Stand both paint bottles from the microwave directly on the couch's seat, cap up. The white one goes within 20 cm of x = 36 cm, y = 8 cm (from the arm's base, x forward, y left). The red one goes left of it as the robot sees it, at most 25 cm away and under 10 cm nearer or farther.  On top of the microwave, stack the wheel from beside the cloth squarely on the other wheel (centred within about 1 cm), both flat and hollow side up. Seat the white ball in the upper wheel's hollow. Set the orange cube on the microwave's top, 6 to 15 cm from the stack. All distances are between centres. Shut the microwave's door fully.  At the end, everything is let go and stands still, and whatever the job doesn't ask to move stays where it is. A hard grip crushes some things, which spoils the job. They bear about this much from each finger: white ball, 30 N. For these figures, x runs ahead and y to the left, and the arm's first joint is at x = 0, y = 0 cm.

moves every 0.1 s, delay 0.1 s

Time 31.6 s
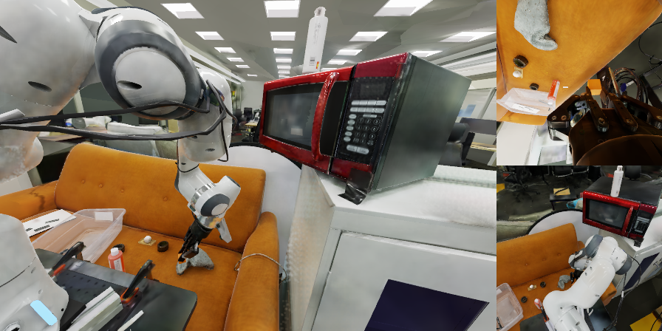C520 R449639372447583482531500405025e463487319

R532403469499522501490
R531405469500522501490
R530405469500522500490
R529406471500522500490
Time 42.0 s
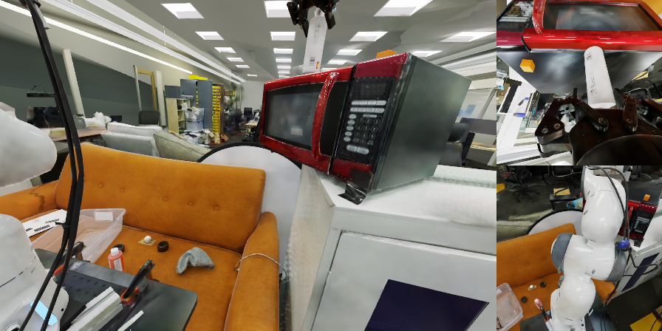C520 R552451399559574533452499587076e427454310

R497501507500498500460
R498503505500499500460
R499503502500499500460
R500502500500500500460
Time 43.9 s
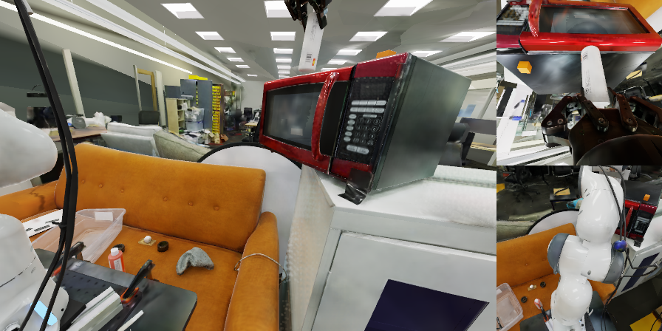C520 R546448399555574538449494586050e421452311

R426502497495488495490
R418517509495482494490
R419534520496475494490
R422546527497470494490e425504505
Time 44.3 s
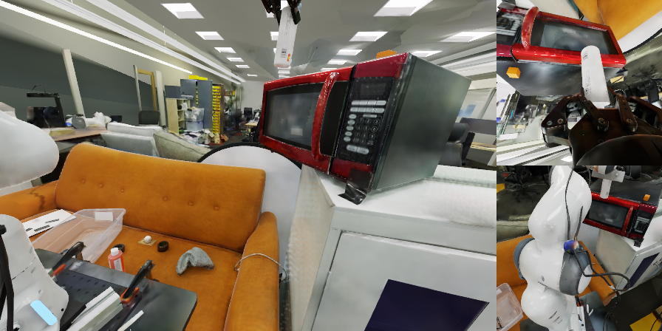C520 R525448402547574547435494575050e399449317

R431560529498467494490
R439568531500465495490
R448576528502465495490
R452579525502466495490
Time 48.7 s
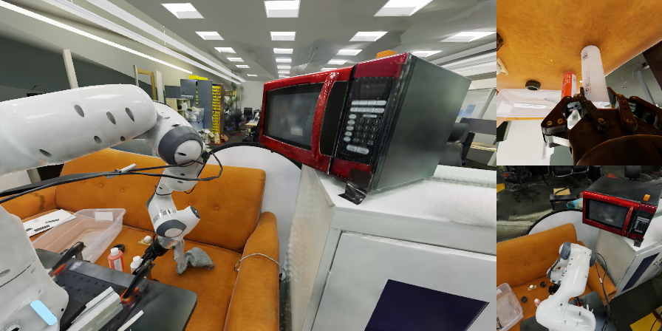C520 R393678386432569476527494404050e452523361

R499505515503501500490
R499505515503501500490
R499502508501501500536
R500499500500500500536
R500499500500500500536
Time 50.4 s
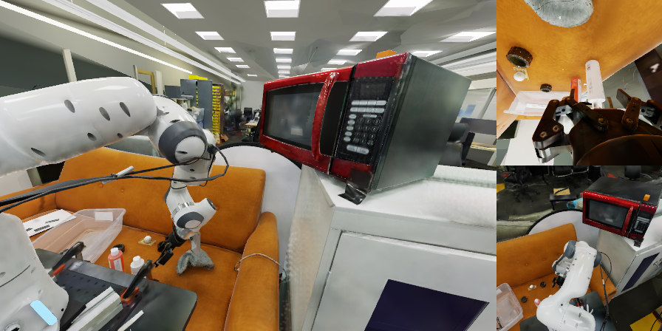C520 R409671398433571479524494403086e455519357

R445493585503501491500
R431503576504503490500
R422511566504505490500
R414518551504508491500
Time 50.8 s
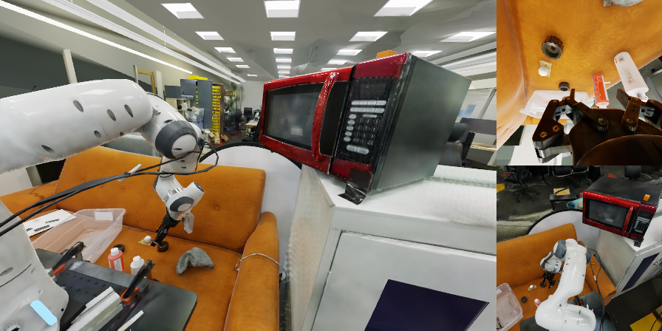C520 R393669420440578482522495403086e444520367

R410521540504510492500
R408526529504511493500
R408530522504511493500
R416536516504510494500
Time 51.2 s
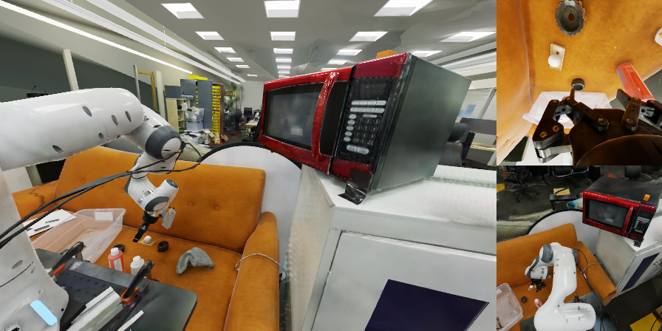C520 R366675430447584489515497401086e427526377

R424541513503510495500e441544514
R446541511502508497500
R465539512502506498500
R485526514502504499500
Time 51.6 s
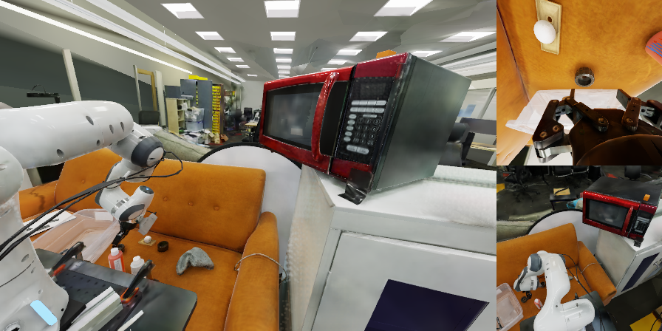C520 R342686429451587494508498400086e410535382

R497515515502503500500
R501505515502503500500
R501500513
R499497510
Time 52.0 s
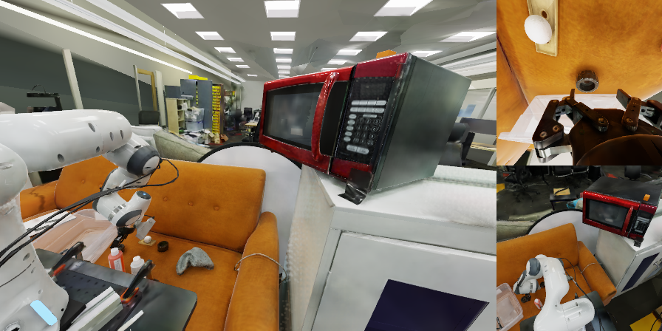C520 R340692431451587496506498400086e407542382

R498497508
R498498506
R497498504
R496498503
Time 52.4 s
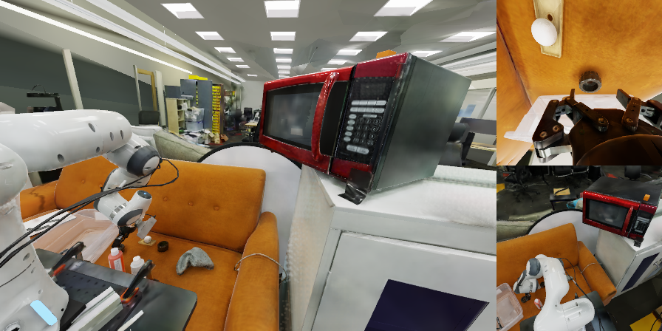C520 R341692432451587497505499400086e407542382

R497499501
R498500500
hold
hold
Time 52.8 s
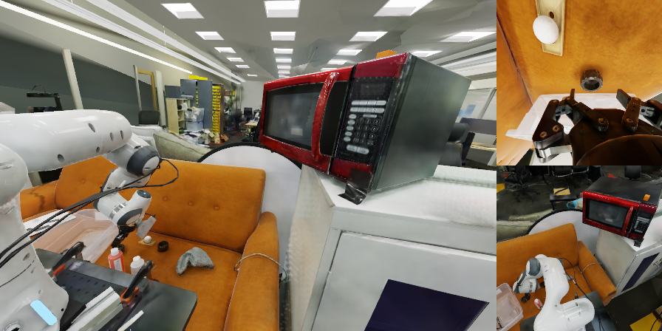C520 R340691433451587497505500400086e407542382

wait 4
R497509502
R493519503
R489526502
R487530501
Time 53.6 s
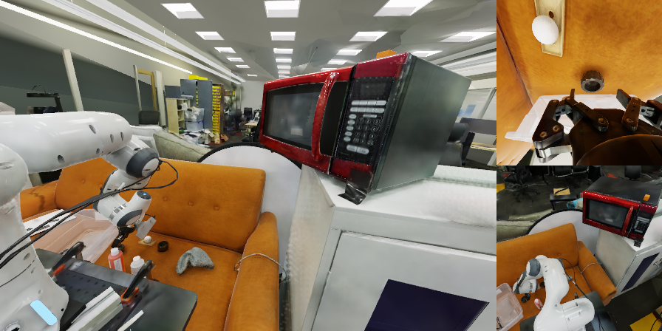C520 R340694433451587498504500400086e406544381

R487529500
R488525501
R493517502
R496509503
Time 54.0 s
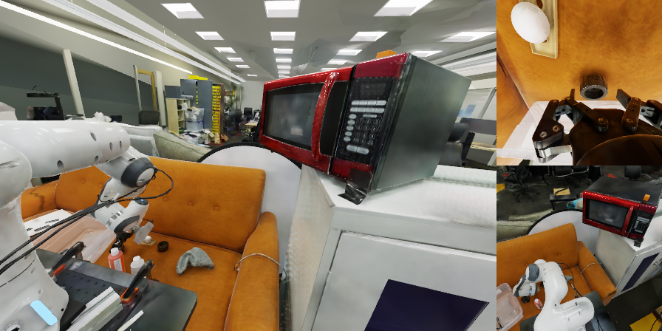C520 R336701433451587498504500400086e402552380

R498504503e491502500
R499501502e491498501
R499500500498498500460
R500499499498497500460
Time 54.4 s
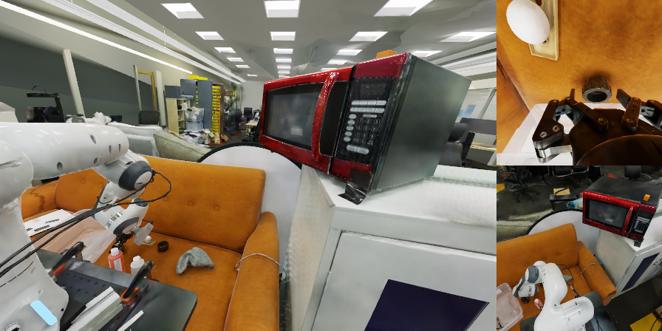C520 R335703434451587499503501400084e400554379

R501500498499497500460
R503500498499498500460
R503499498500499499460
R503498498500499499460
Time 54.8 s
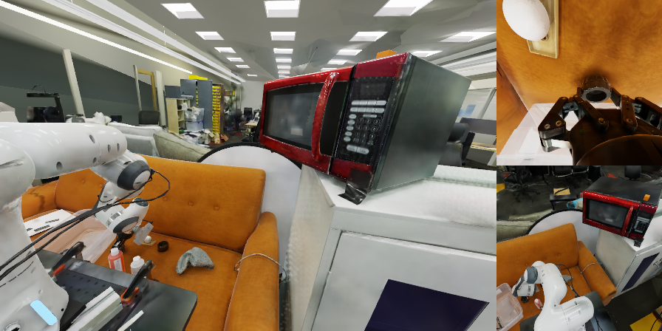C520 R335703434450587497505500400062e399554379

R503498499500499499460
R503498499500500499460
R503498498
R503498498
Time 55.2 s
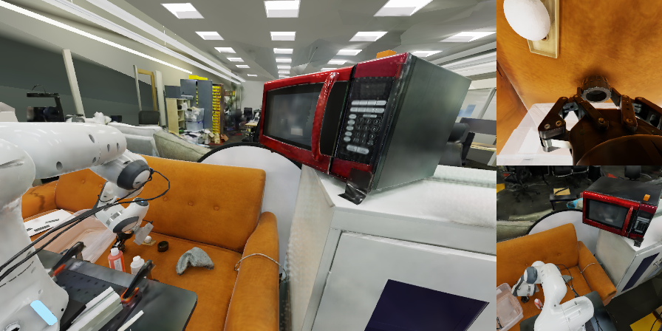C520 R335703434451587497505500400062e398554379

R503498498
R502498498
R501498498
R500498498
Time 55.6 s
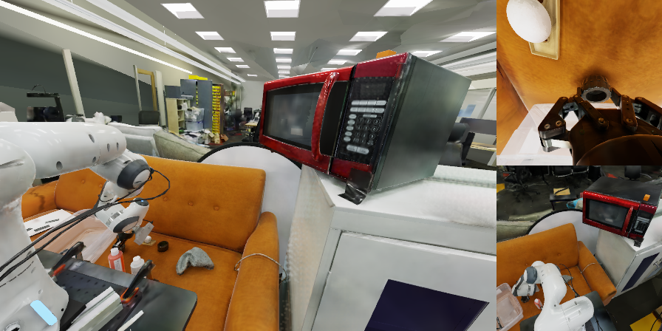C520 R335703434451587497505500400062e398553380

R500498498
R499499499
hold
hold
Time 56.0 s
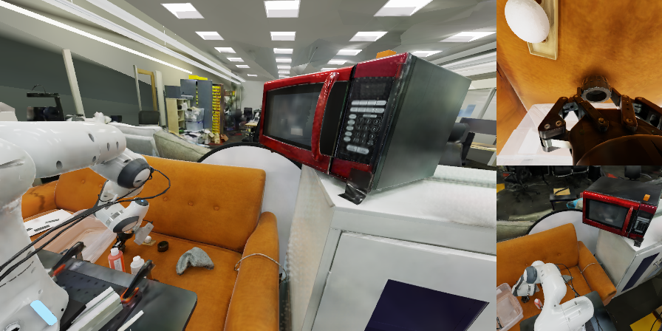C520 R335703433451587497505499400062e398553380

hold
hold
R503486501
R507473502
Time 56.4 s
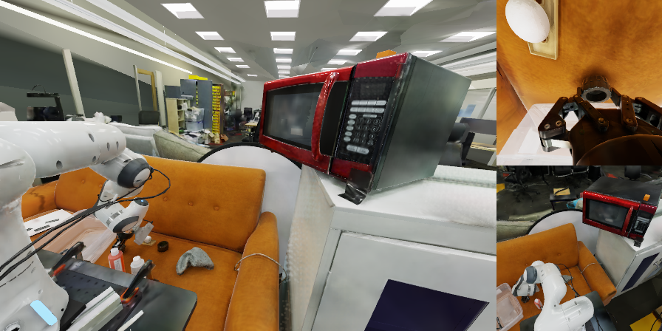C520 R335703433452587497505500400062e399552380

R518451503499504501490
R529433505499508501490
R542419506498514501490
R550411504498518502490
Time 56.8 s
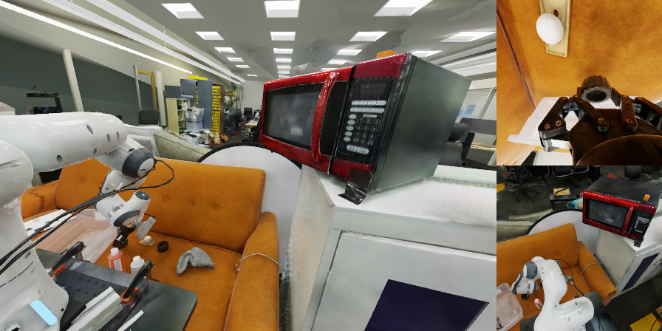C520 R340692437452588501501502400062e403542382

R555409502497521502490
R558410500497524502490
R559413500497526502490
R559416501498527502490
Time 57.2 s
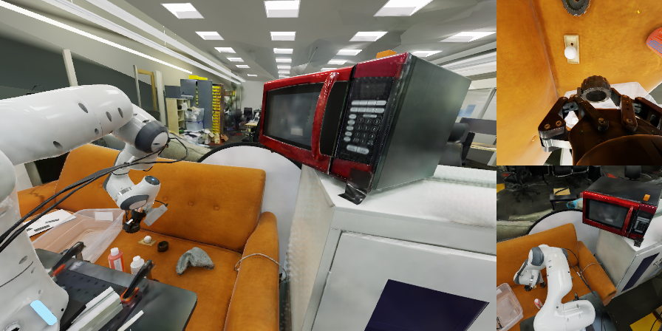C520 R358668441453588511479502402062e417520380

R559418502498529502490
R560419504499529503490
R560420505499530503490e531436456
R561420506500530503490
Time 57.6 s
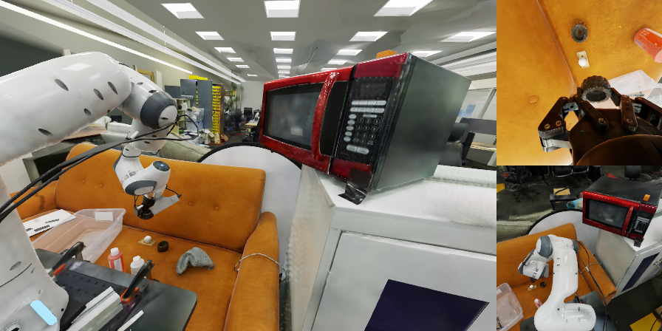C520 R379647443458588524451501413062e429501370

R561420505500530502490
R561419505500530502490
R560418504500530502490
R560416503500530502490
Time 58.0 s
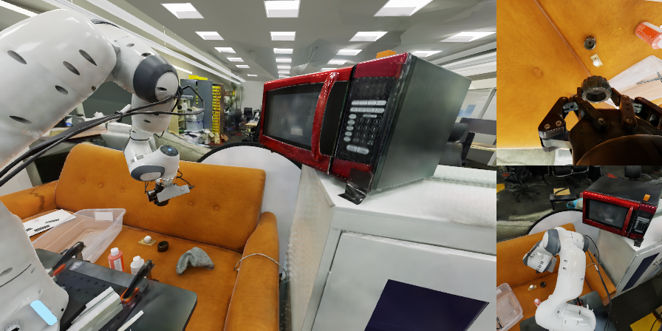C520 R400626445467587536427501432062e434484357

R559415500500528502490
R557415498500527502490
R555413495500526503490e463444443
R553412493500525503490e455448444
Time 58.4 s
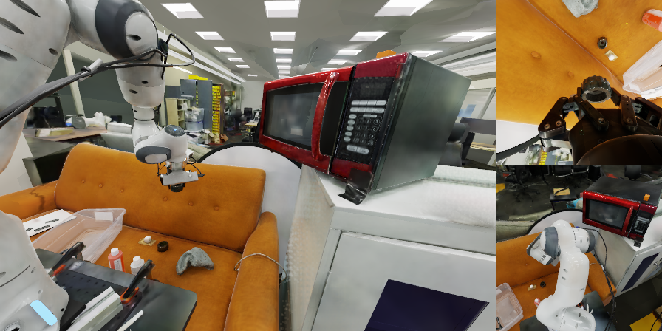C520 R421604445480587545410502457062e429467344

R552412489500524503490
R552413485500523502490
R550412483500522502490
R548411482500521501490
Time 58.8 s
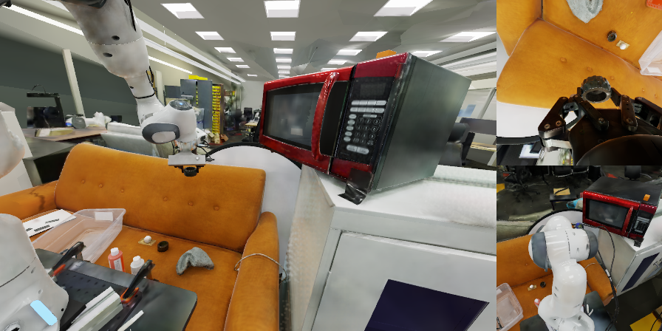C520 R440581441491587549402501482062e416455329

R546411480500521501490
R546411479499520501490
R546412478499520501490
R547411478500519501490
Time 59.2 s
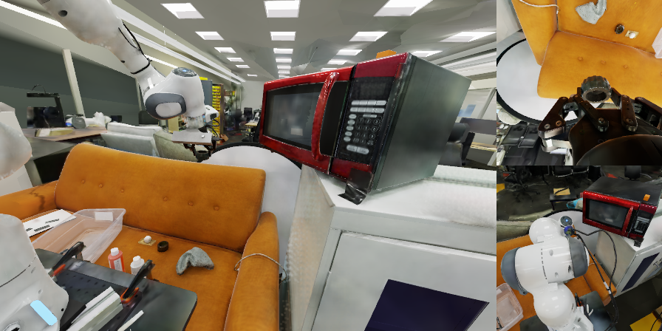C520 R457557434502586550400501504062e397449318

R548412477499518501490
R549414475499517501490
R549415474498517501490e483501490
R550416473498517501490e492500493
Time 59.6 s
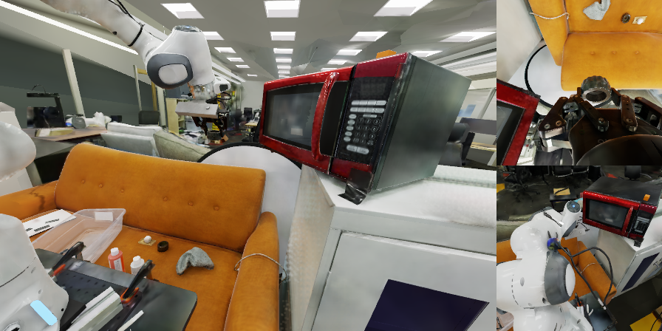C520 R472533425512585551403500524062e384448313

R551418472498516501490
R551419471498516502490
R553421468497517502490
R555422466497517502490
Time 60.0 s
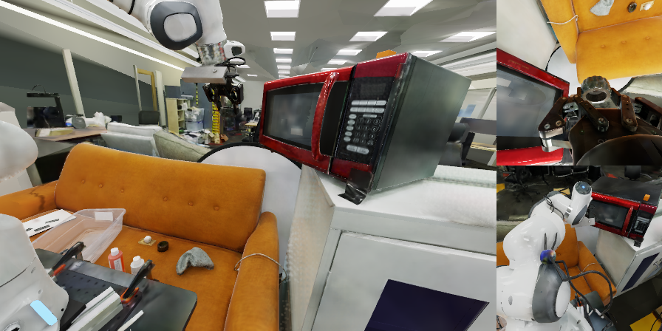C520 R487509415521585549408499540062e380449310

R558424464497518501490
R560425463497519501490
R564429460497520502490
R568433459498521502490
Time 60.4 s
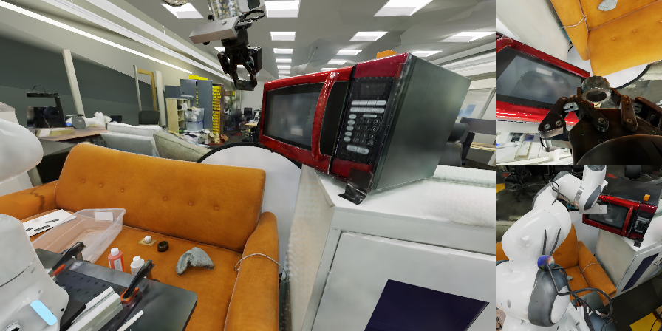C520 R502487403530585544418500557062e382448311

R575441456498524503490
R581448454498526503490
R591462458499527503490
R598473462500527502490
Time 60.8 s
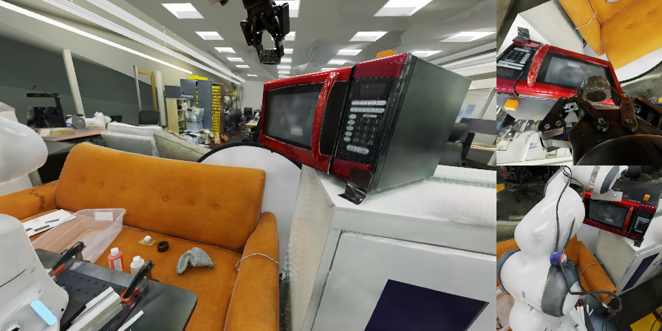C520 R520470388540585535433501575062e392448312

R603487480500523502490
R605496496501519503490
R591499510501512503490
R579500517503508503490
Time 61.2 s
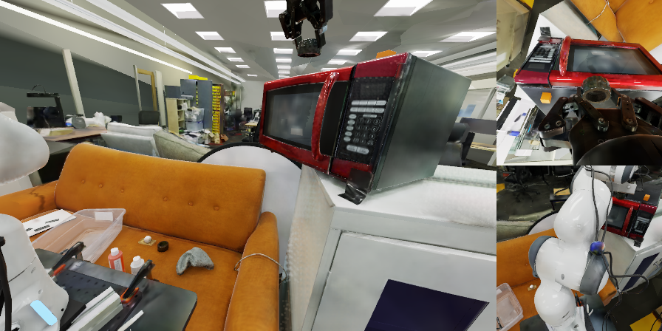C520 R544467381546586524451503587062e413450312

R561502515503505502490e577536517
R548503510503504502490e558531517
R536507504501504501490
R529510500500504501490
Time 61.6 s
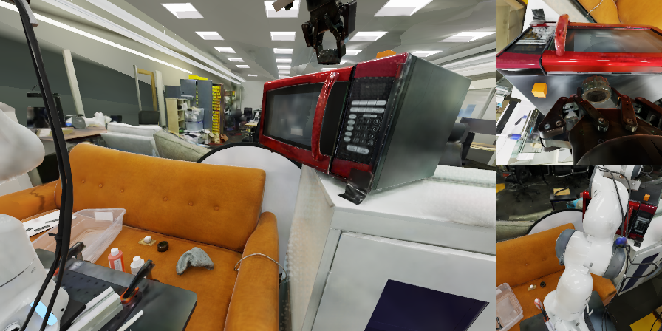C520 R559470388545586525452499588062e432457315

R523515497499504500490
R520518494499505500490
R518513493499505499490
R516509492499505499490
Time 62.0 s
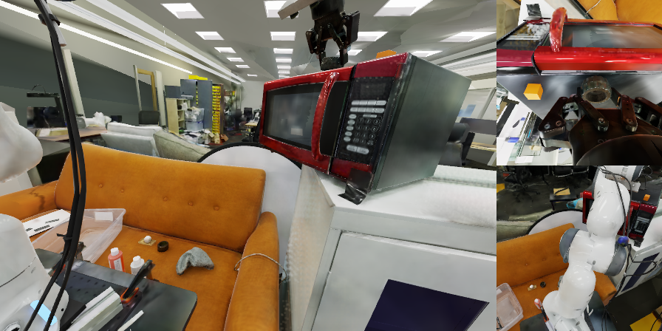C520 R562474389543586526452498588062e436459316

R514505492498504499490
R513505491498504499490
R513505491498504499490
R513505491498504499490
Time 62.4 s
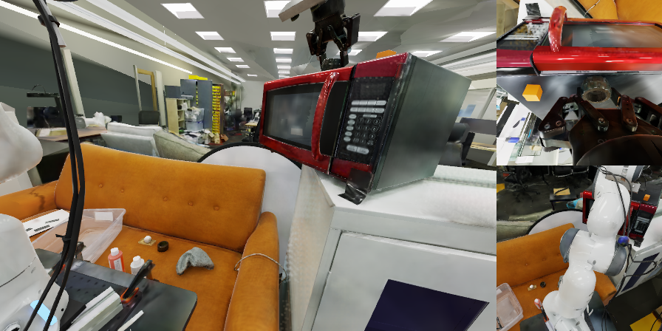C520 R563474389544586526452498588062e436459316

R512505493499504499490
R510504495
R508504497
R506504498
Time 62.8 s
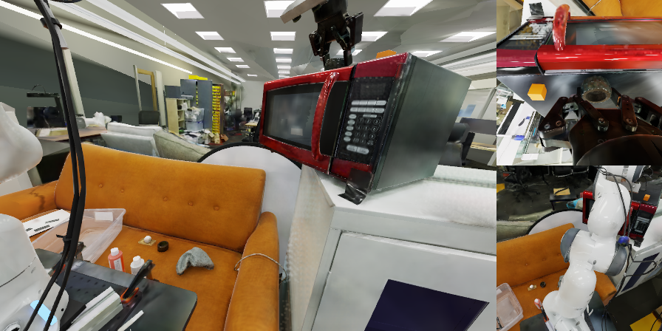C520 R565474388546586523455500589062e436459316

R503504499
R501504500
R499504500
R498504500
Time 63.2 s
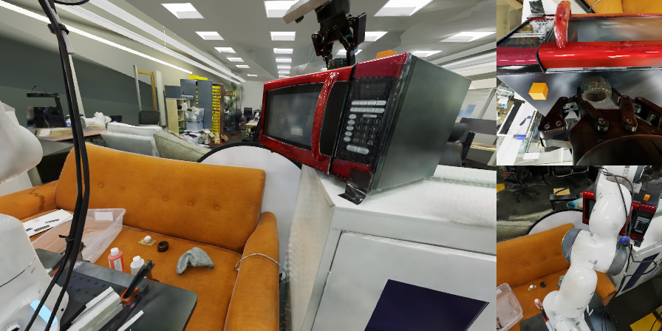C520 R566475387546585523456499590062e437460316

R498504500
R499501500500500501524
R500499500500500500524
R500499500500500500524
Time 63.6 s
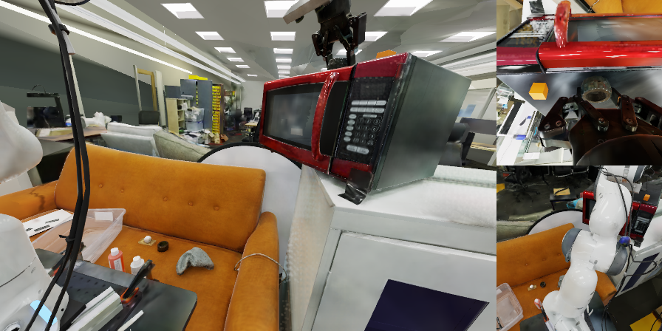C520 R566475387546585523456499590065e438460316

R499497501500500500518
R497492501501500499509
R495489502
R486479498
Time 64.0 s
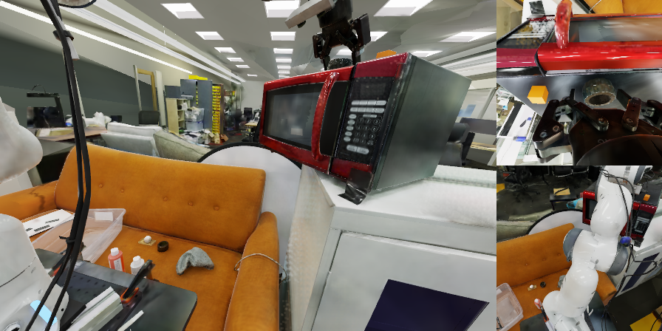C520 R568477387546586522456500590086e439461316

R477471494
R466469489
R456472485
R433484484500496502500
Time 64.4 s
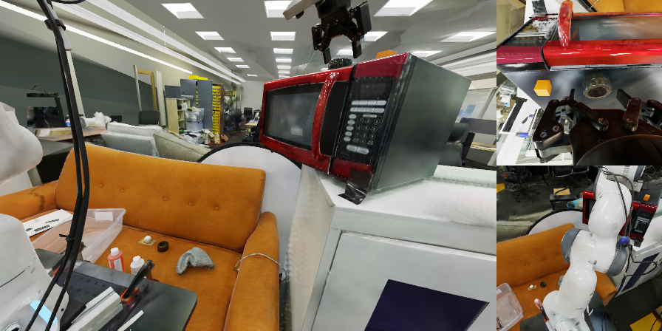C520 R565471386548585523457500590086e435459316

R415495485499493504500
R400512494497489504479
R392526501496486504479
R394543510495483503481
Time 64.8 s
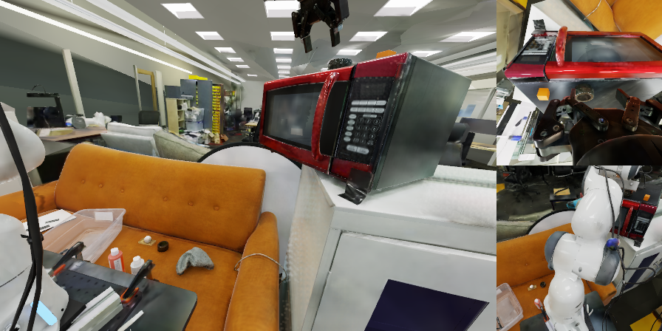C520 R546467385543586527451497587079e419452313

R400555515495481503491
R410565519496479502500
R417569522496477502500
R424573523497475501500
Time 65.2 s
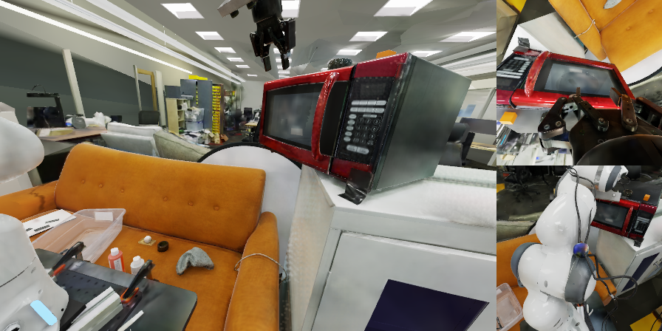C520 R519481393533590530435498576064e398448311

R428574524497474501500
R433575523498473500500e467501487
R436576522498472500500e476501487
R440578521499471500500
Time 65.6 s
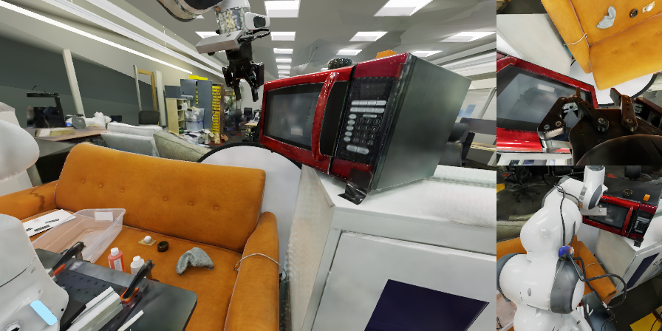C520 R499504403521592532417499557064e389447310

R443579519499470500500
R447579517499469500500
R449580516499469500500
R452582517499470500500
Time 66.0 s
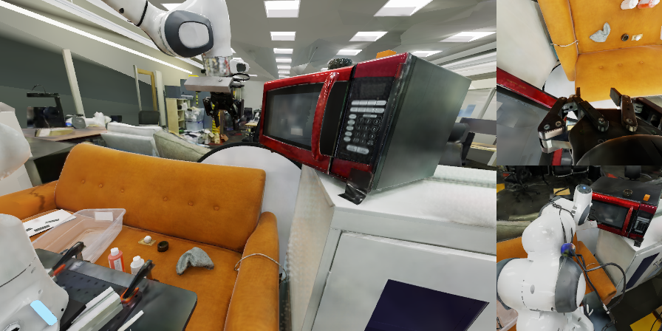C520 R482528410509594533404499529064e389447309

R453583518500470500500
R453584518500471500500
R453584518500471500500
R453583518499473499500
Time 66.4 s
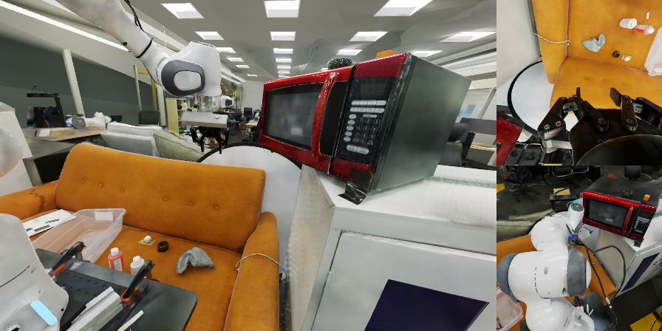C520 R467554415498595530400499499064e396448313

R453583518499474499500
R452582518499476499500
R453582518499476498500
R452582518498478498500
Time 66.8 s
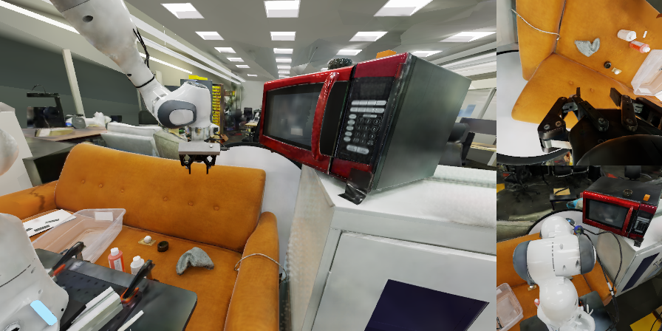C520 R452579421491596526404498473064e408451322

R451581518498480498500
R448579520498484498500e532535555
R447578521498488498500e521539561
R445574524498493498500
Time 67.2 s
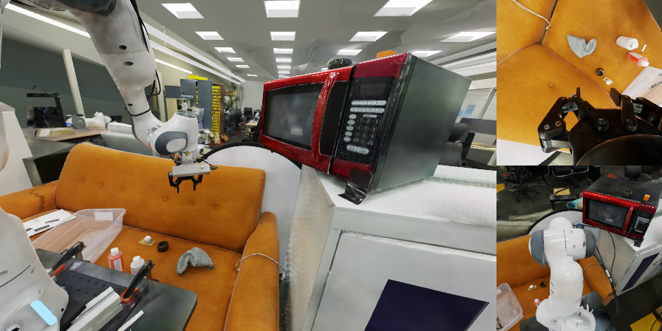C520 R435604425487597520411498454064e420459337

R443571526498496497500
R442568528498499497500
R441565529498502497500
R440563531498505496500
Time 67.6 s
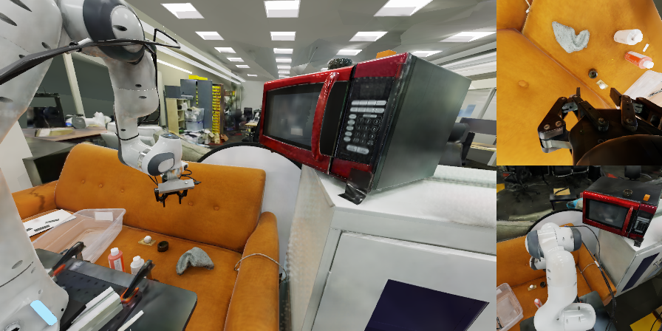C520 R415626431488598516414497448064e417472356

R440562533498508496500
R440562534498511496500
R439562535498513497500
R441564536498515497500
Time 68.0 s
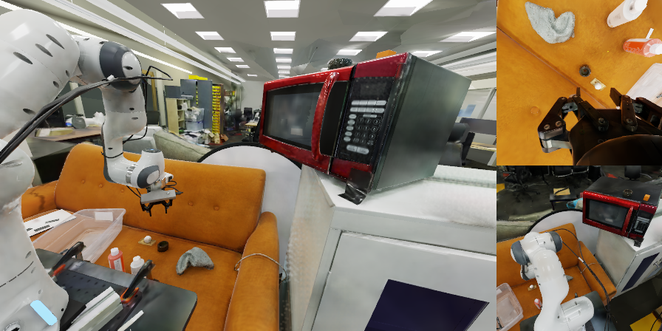C520 R394646437491599512412498453064e402487372

R442566537498516498500
R447572537498516498500
R450576537498517498500
R461578535498515499500
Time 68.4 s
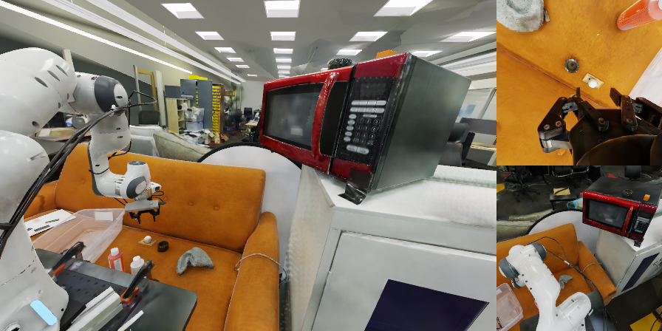C520 R374665445495599510406499465064e384507379

R470579534499513499500
R483567529500509500500
R492555526501507501500
R498533520501505501500
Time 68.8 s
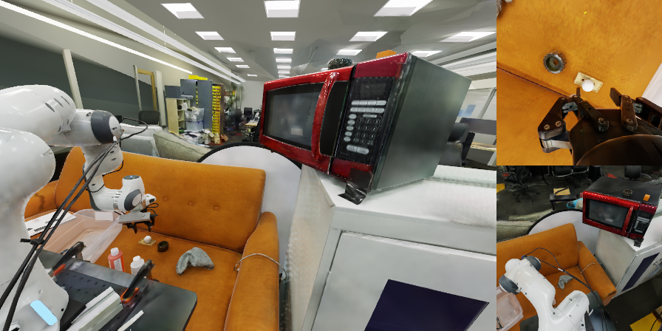C520 R364687450498600508404500474064e374530381

R500515517501505501500
R500503514500504501500
R499496511500504501500e504502501
R500494508499503501500
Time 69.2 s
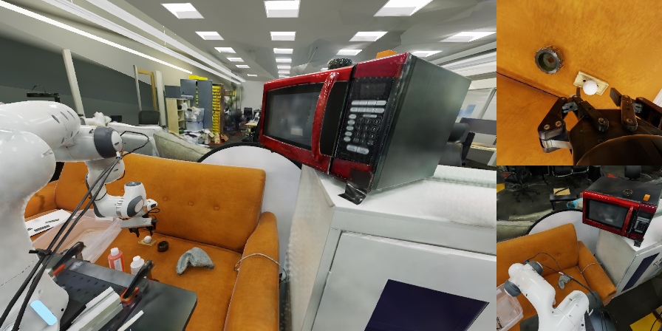C520 R364694453498600509403501475064e374540380

R501495505499503501500
R502496502
R502497501
R502498499
